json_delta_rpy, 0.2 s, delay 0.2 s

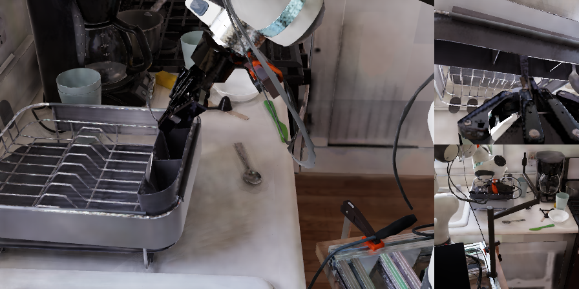R 371 336 181, -2 60 -80, -100 2 3, 8. Camera -437 420 669, 82 -17 -55, -20 -98 0

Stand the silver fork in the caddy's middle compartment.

{"arm": {"grip": 0.00}}
